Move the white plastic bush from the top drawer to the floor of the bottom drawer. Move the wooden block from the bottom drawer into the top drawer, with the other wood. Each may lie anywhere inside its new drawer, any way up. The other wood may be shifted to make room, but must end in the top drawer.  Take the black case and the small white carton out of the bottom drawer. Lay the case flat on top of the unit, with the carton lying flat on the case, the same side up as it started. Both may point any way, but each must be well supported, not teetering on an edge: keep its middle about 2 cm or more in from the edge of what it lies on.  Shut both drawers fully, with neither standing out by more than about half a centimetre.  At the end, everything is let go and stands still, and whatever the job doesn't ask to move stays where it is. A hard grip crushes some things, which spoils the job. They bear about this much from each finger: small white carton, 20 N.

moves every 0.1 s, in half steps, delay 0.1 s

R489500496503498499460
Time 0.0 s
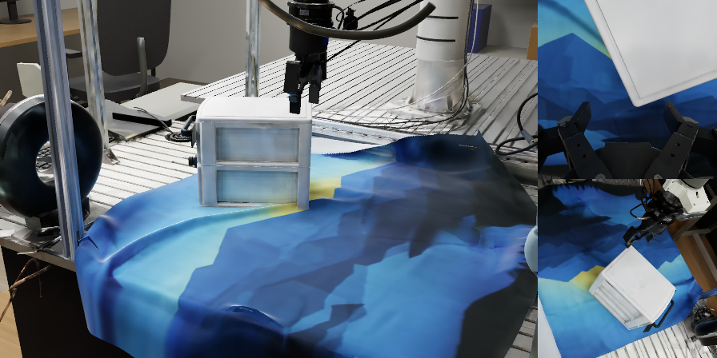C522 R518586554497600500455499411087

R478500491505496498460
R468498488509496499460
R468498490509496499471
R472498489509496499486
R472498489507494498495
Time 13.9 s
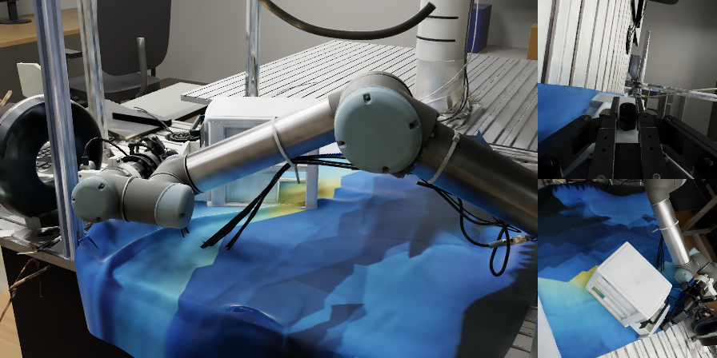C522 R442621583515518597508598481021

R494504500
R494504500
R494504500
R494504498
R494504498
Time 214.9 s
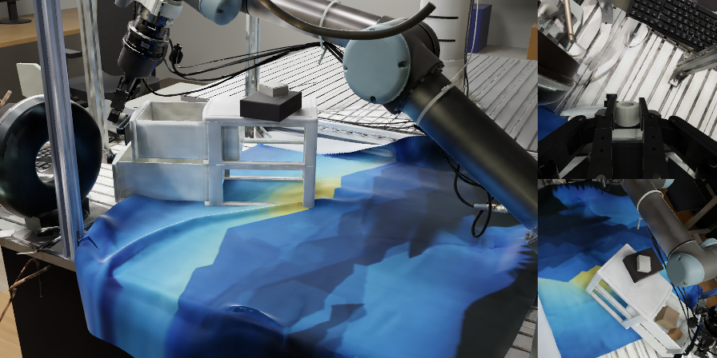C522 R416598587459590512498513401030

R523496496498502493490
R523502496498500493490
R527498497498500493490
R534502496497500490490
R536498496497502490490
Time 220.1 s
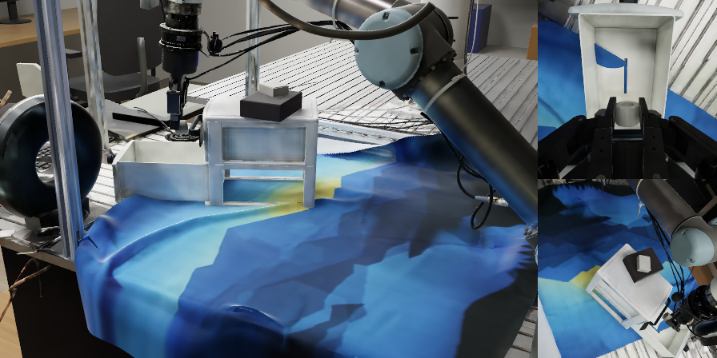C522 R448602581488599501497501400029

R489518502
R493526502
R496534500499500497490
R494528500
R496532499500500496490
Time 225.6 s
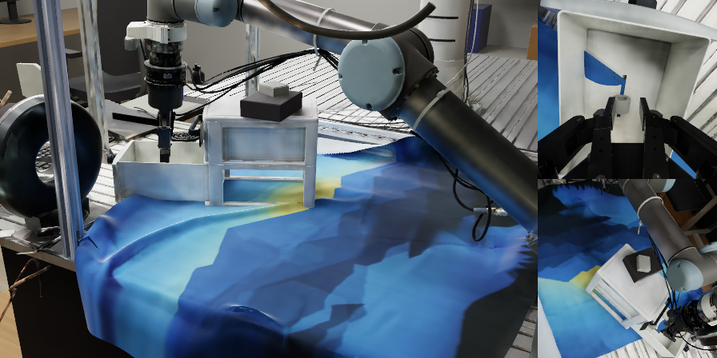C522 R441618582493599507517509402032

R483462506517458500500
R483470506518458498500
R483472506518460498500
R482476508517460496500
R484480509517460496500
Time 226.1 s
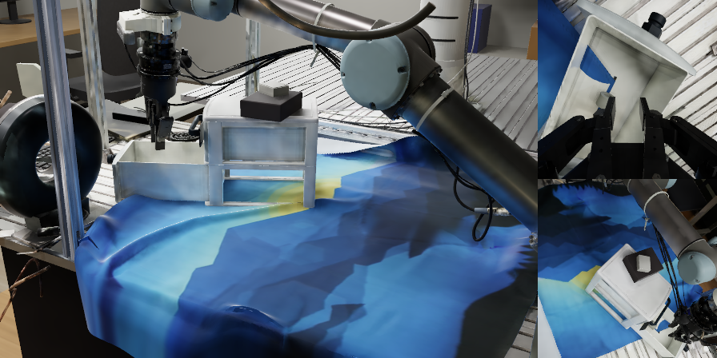C522 R438611584490598518548520414032

R482486508515460493500
R485494507516460491500
R482490508516460491500
R484496509517460489500
R481500510517460489500
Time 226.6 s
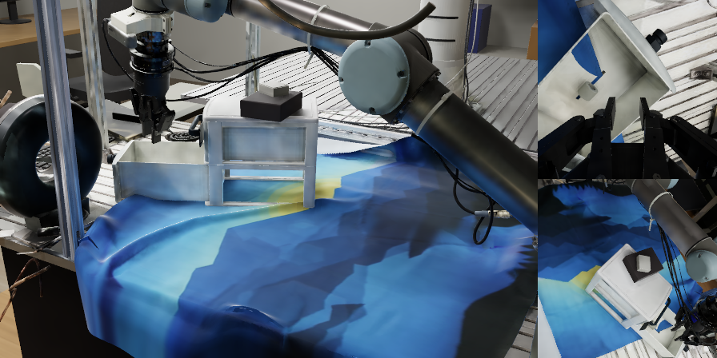C522 R434609586489596527573526437032

R481500510517460489500
R479500509517460489500
R482498508517462489500
R479496509517462489500
R480500507518462487500
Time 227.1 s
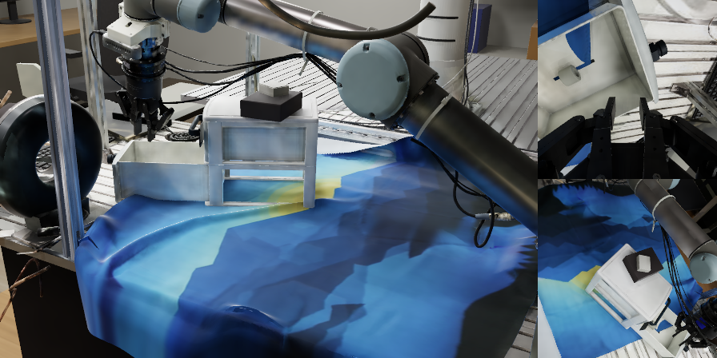C522 R429609589487592537592525470032

R477496510518460487500
R477504509518460487500
R475508510515462489500
R471508508516464491500
R463516507512476496500
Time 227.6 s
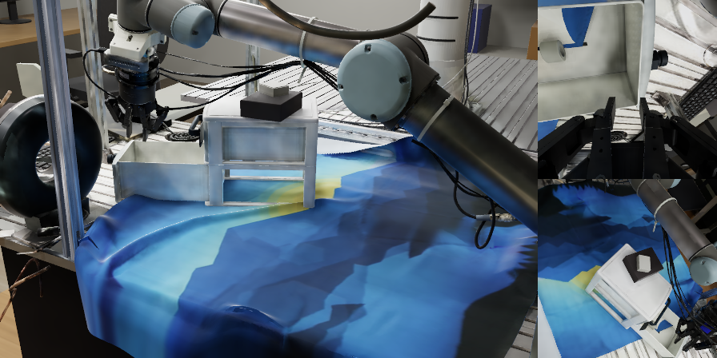C522 R424609591483588544598519499032

R461538502506486500500
R470548501500498500500
R483556500499500497500
R496540499
R499518497
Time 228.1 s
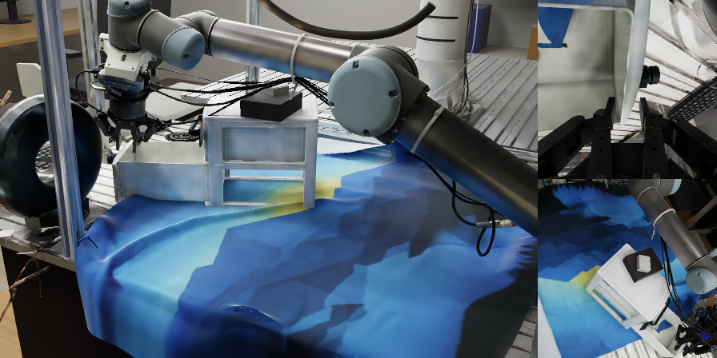C522 R419619591483588545598517505032

hold
R498494499
R497494501
R497494501
hold
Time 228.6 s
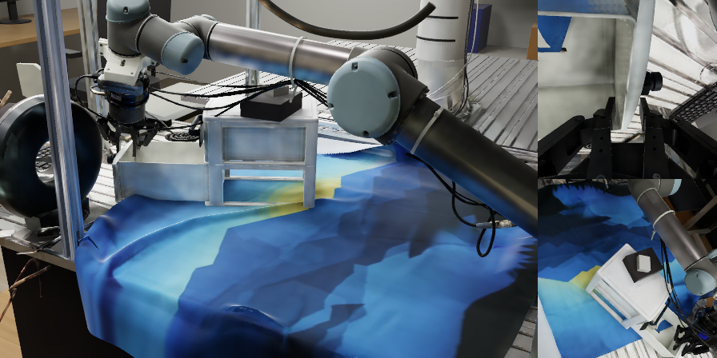C522 R418619591482588545598517505032

R503506499
R503504499
R500500500
R497492501
hold
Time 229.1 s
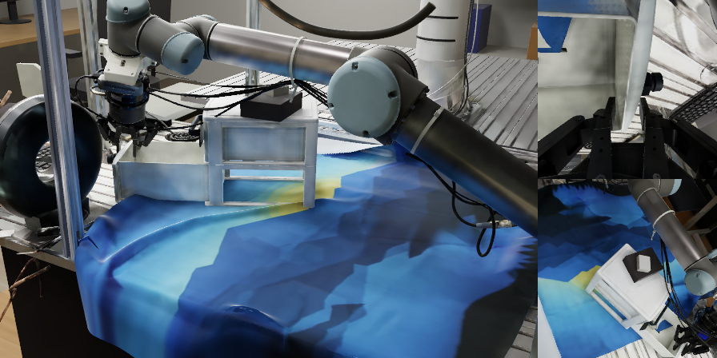C522 R419619591482588545598517505032

R503506499
hold
hold
R497494501
R497496501
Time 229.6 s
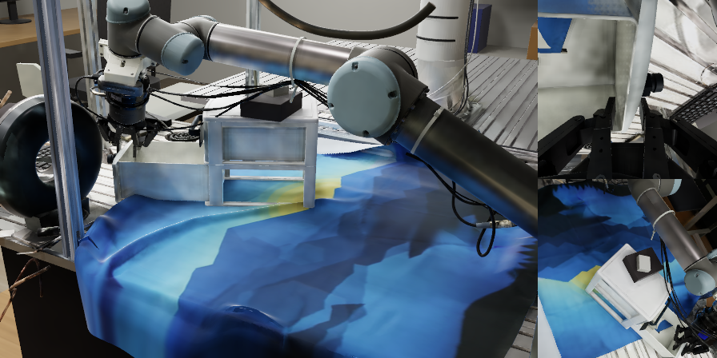C522 R419619591483588545598517505032

hold
R503508499
R501506498
R500502500
R497496501
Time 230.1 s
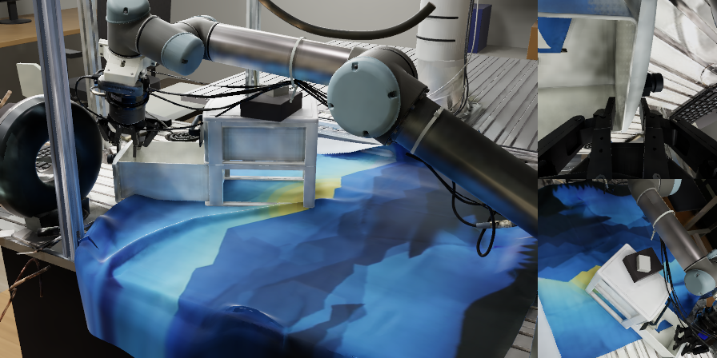C522 R419619591483588545598517505032

R500498500
hold
hold
hold
hold
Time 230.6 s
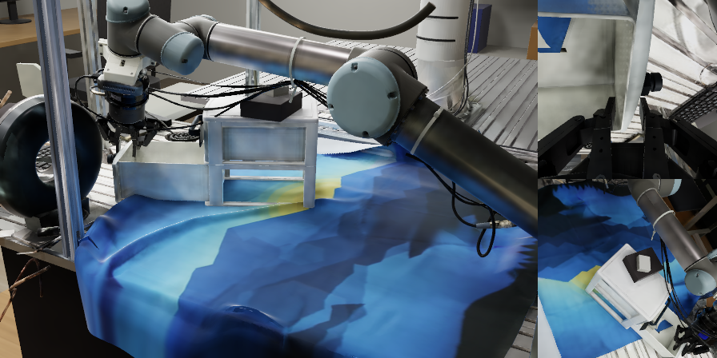C522 R419619591483588545598517505032

R491498501501500503500
R482498502500498504500
R474500501502496507500
R472506500500496506500
R491506501
R507502498499502497500
R527504497498504493500
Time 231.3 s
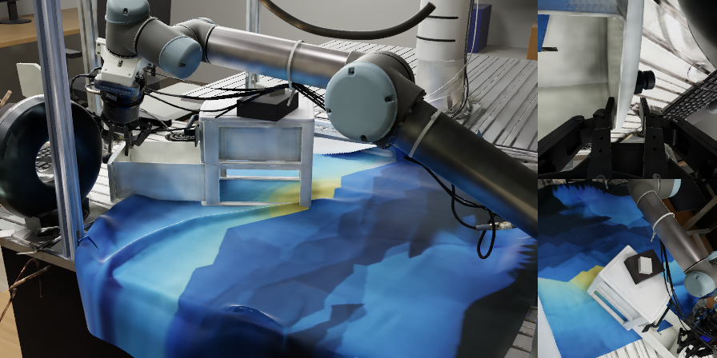C522 R415620591479587545598520506032

R530498501499504491500
R529506498499504491500
R530498499501504492500
R530498499501504492500
R531504497499504491500
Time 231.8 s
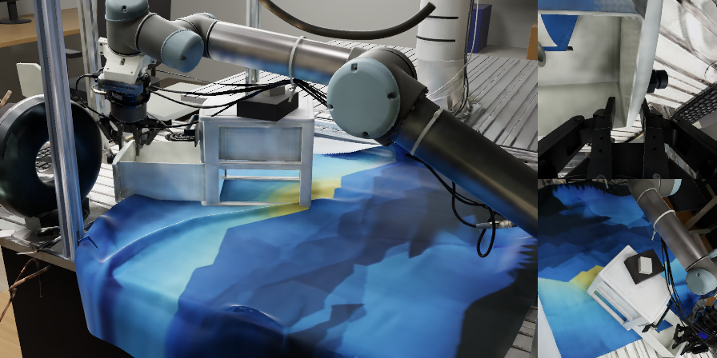C522 R422619591486588546599514503032

R527498497499504491500
R524498498498504493500
R524504498498504493500
R522506500500502494500
R521500502500502494500
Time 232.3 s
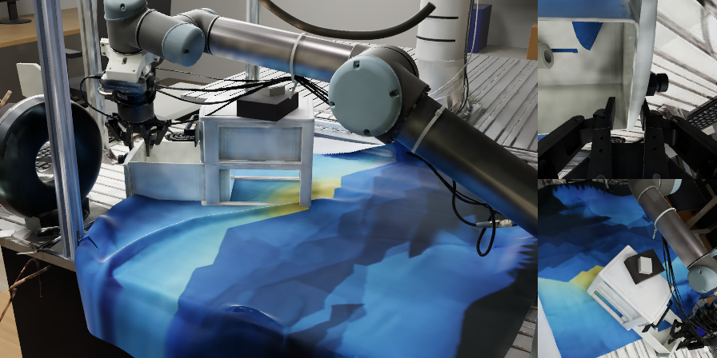C522 R428620591494589545600507500032

R515498501
R511498498499502497500
R513504501500502496500
R515498501
R512500502501502496500
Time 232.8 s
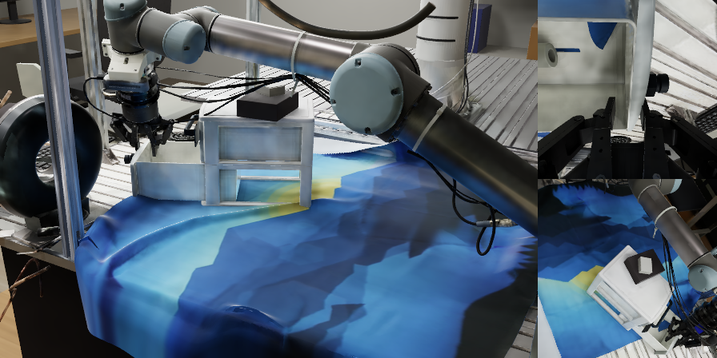C522 R431619590497589545600505499032

R511504498
R508498501501502498500
R510504497
R507500498499502497500
R508500501
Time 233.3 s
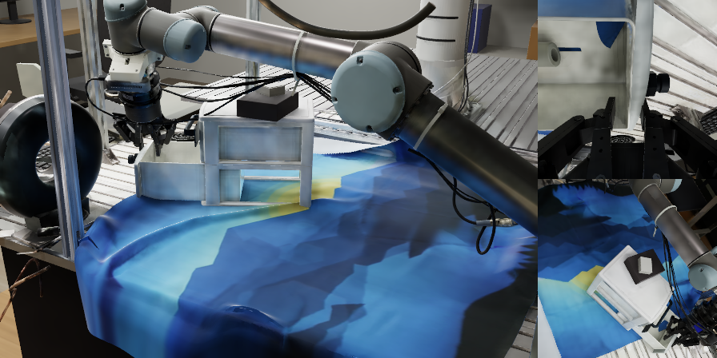C522 R433619590498589545600503498032

R506498502
R508506501
R506498500501500498500
R506498500
R506498502501502498500
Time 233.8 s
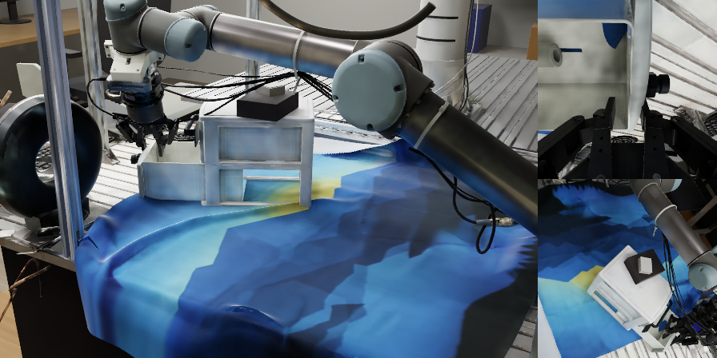C522 R434619590500589546600502497032

R504504500
R504500500499502497500
R507504498
R506504500
R506506500
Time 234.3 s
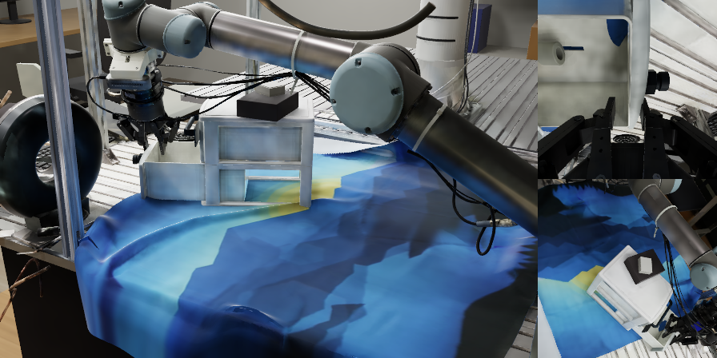C522 R436619590502589545600500496032

hold
hold
hold
hold
R495470502500498504500
R489442502501498509500
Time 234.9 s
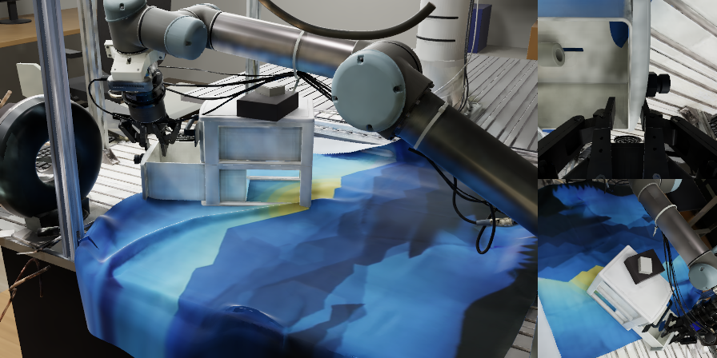C522 R436619590501589545600501496032

R477444498497510518468
R471468493493522525468
R466492489489530530469
R466502487489530528484
R466500487489532528500
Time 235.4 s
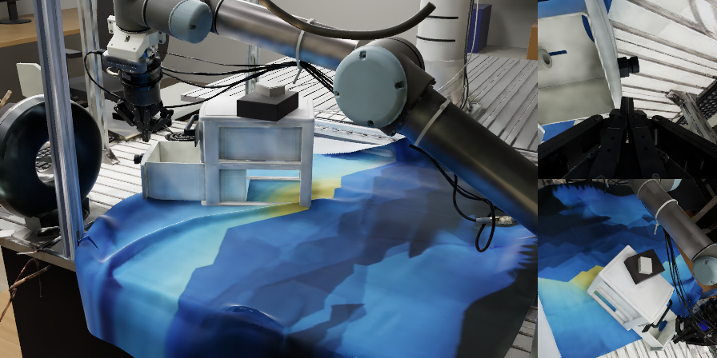C522 R429611589491591541596519481000

R468498488489532528500
R468504488489534528500
R468506488488534525500
R467514485487534523500
R466522483485534522500
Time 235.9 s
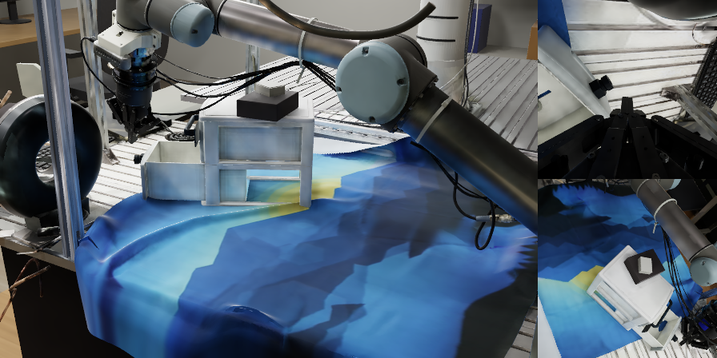C522 R422611586482591537582535454000

R476542484487538517500
R483550487488540515500
R494554493491534507500
R501546496494526504500
R503528499497512501500
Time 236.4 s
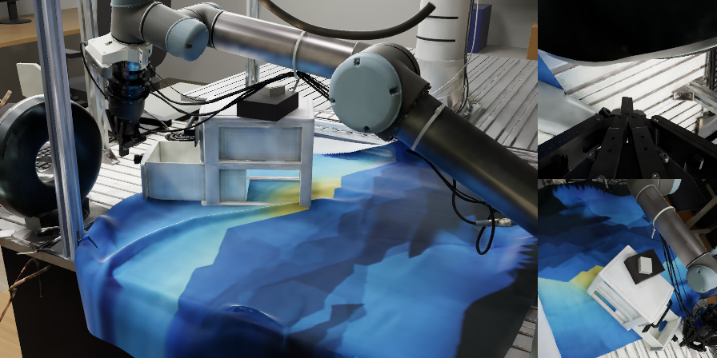C522 R419619584482592534562538431000

R501518498
R498502499
hold
R501504498
hold
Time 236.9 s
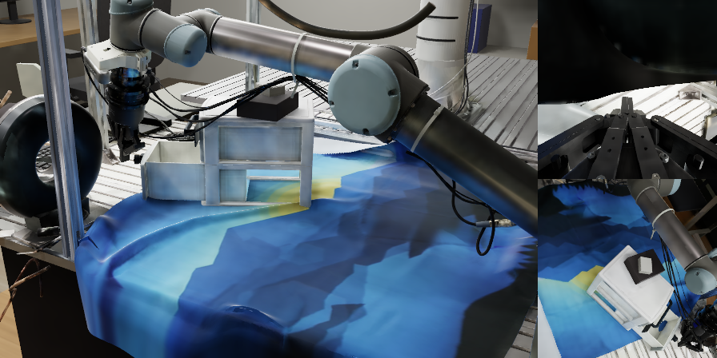C522 R419621584482592535560538430000

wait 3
R513502499501510498500
R524502498501518496500
R535500498501524496500
R533496498501524496500
R536498496501524496500
R522498498503518497500
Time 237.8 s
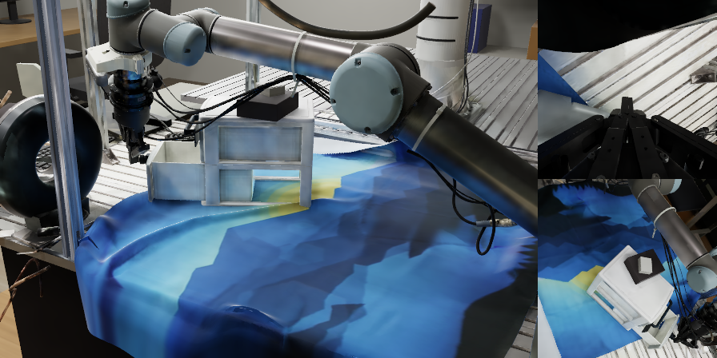C522 R425622584491592538549537421000

R524502498503518497500
R526498499503520497500
R535502498501524496500
R527502497501518496500
R527502497503518497500
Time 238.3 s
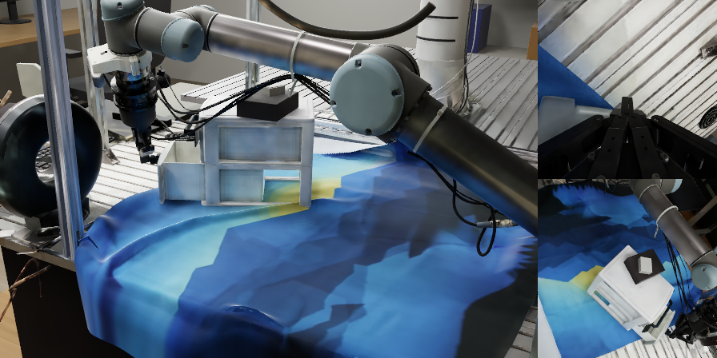C522 R432622583499592540537537415000

R527502497505518498500
R533502498505522498500
R526496499503518497500
R526496499503518497500
R528500500505520498500
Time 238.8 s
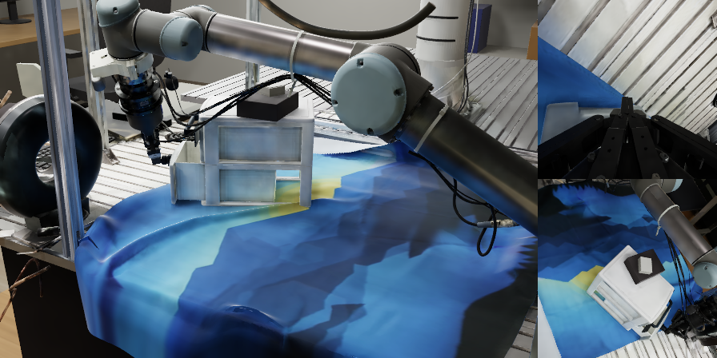C522 R439622583508590542523539411000

R533504498505522498500
R527498497504518500500
R524496498504516500500
R524496498505516498500
R526496499505518498500
